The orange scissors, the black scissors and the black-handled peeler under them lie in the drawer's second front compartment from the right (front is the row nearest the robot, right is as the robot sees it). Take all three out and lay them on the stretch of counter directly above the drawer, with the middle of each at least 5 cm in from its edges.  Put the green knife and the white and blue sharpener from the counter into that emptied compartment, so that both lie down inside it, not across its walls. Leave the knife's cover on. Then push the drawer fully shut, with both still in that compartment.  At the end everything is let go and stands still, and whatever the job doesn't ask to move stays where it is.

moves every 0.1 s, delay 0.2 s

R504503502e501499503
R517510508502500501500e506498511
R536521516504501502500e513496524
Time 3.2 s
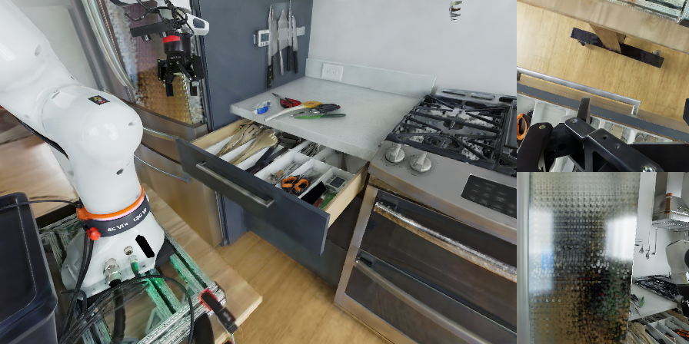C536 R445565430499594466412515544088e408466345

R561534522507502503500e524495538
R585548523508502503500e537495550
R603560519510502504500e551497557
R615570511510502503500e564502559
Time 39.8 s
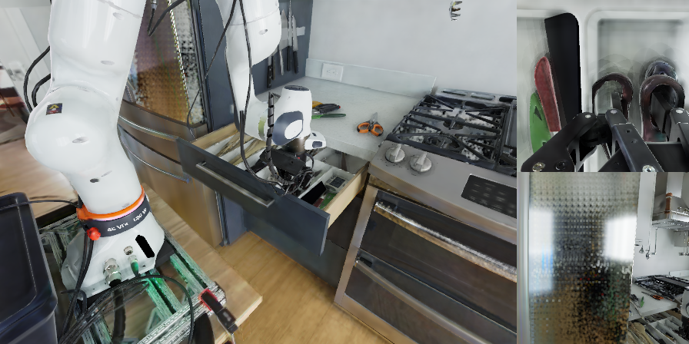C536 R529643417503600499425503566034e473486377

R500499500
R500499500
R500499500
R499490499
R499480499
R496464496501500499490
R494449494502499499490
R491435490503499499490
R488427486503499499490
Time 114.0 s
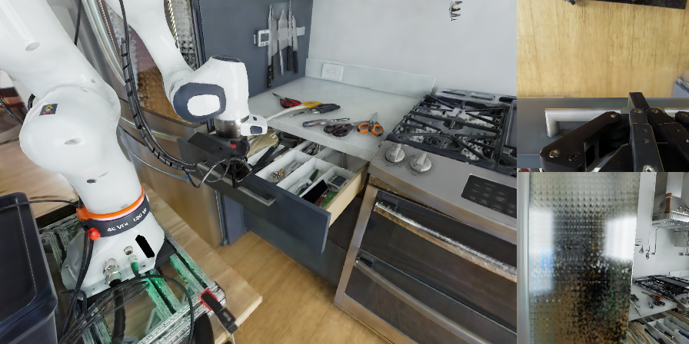C536 R483621396499600499425500567000e423465363

R508539515
R514530521e570518510
R518523525504502500500e557517510
R518517527504502500500
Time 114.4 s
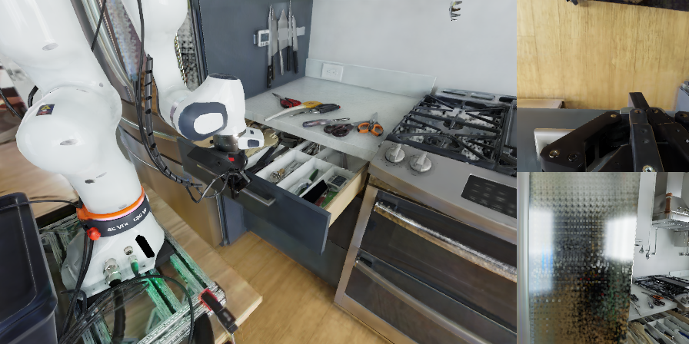C536 R482630395500600497424502565000e438466367

R518511528504501499500
R522507533505500497500
R526506536506500495500
R535504545508500493500
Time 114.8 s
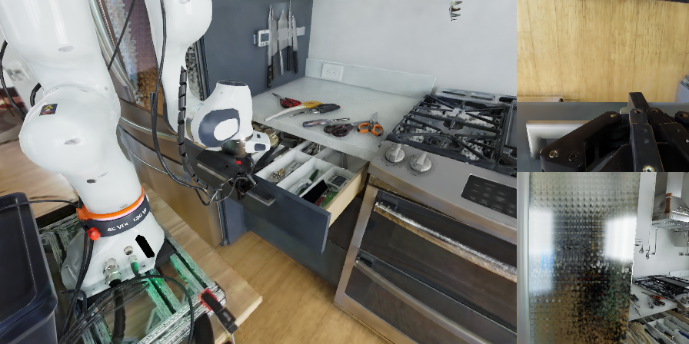C536 R486634399500600499425501566000e448469368

R542503553510500492500
R543503554510500492500
R546503557511500492500
R547503558511500492500
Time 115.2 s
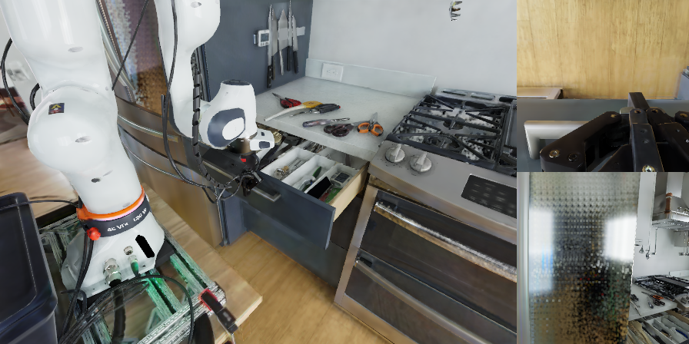C536 R491634405503600502425501566000e452471370

R544503555510500492500
R544503555510500492500
R544503555510500491500
R541503551510500492500
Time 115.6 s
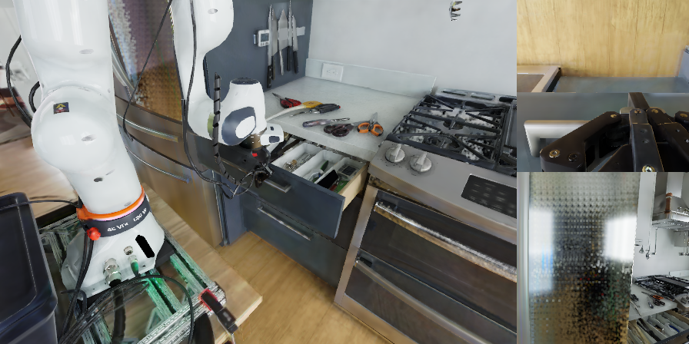C536 R501634416508599509425500566000e457474374

R542503552510500492500
R543503553510500492500
R540504550510500492500
R542504551510501492500
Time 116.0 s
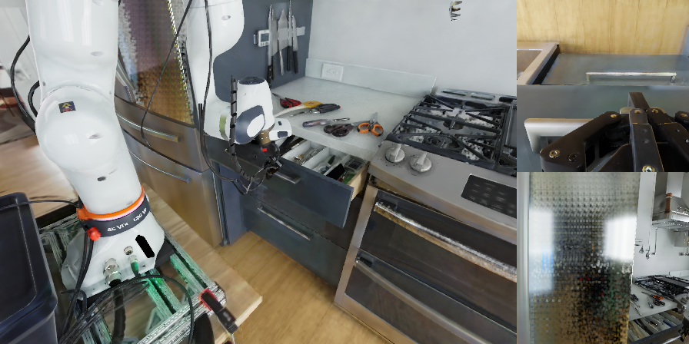C536 R510634427514598515425501566000e461478379

R543503552510501492500
R540504549510501492500
R542503550508501493500
R542504551507501495500
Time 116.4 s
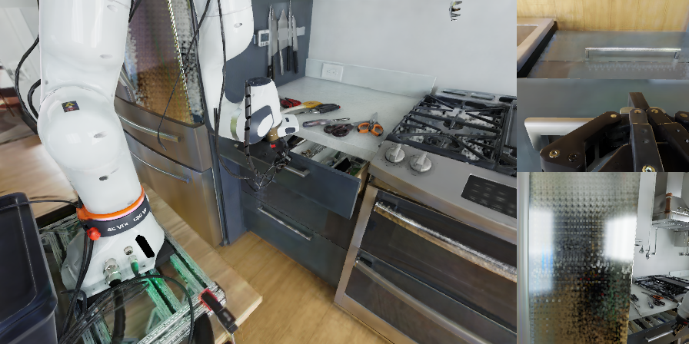C536 R519634437519596521425500566000e465482383

R540504549505501496500
R539504548504501497500
R536504544503501498500
R532505540
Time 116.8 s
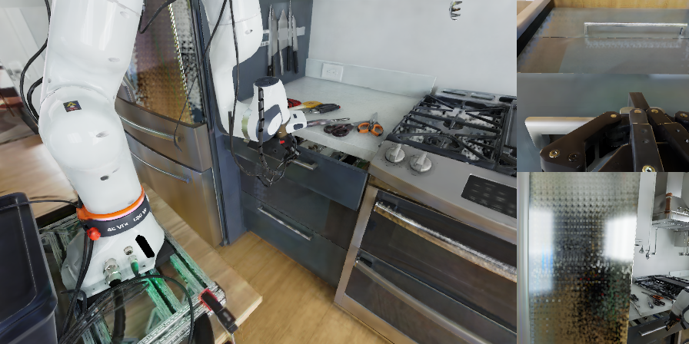C536 R528634447523594526425500566000e468486386

R527506535
R521507528
R517509523
R514510519
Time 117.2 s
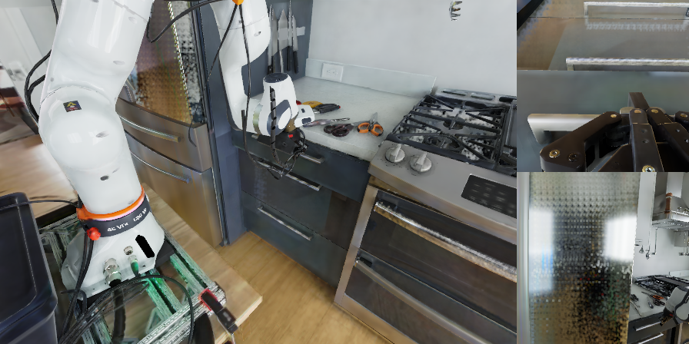C536 R536632456525593527425501566000e471490389

R511511516
R509512514
R508513513
R507513513
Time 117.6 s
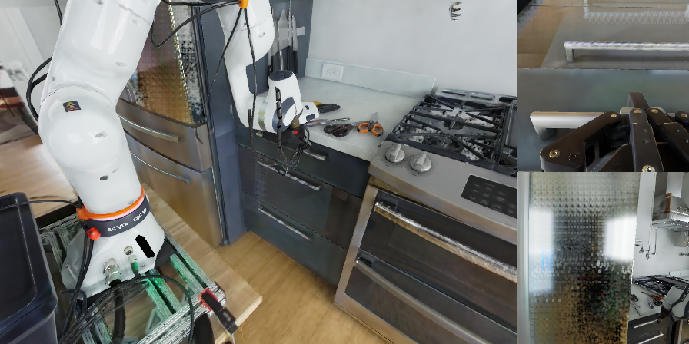C536 R540632460526593528425501566000e472491389

R507512513
R506511511
R505510511
R505509511
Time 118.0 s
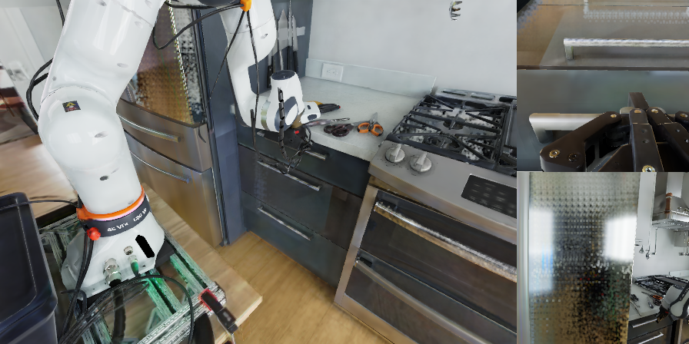C536 R541632462525593527425501566000e473493390

R505508511
R505508510
R505508510
R505507510
R505505509
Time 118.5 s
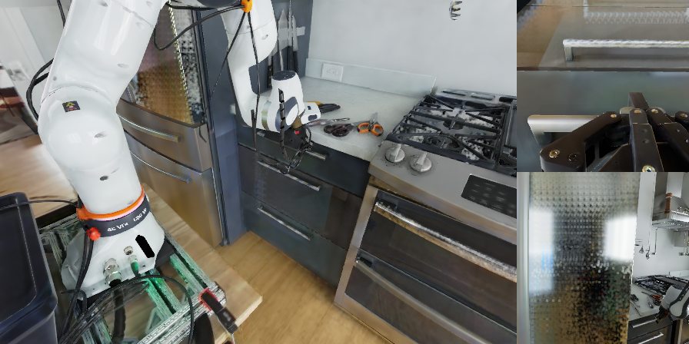C536 R541633462525593527425501566000e474493390

R504501508
R504498506
R504495505
R503494505
